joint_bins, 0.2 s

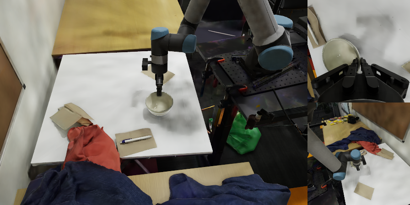R joints -213 -54 127 -159 -75 -16, 478 -71 73, 7 26 -96, -28 -92 -27, 8. Camera 758 761 912, -20 -66 -72, -96 29 0

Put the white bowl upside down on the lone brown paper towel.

134 121 128 130 115 141 0
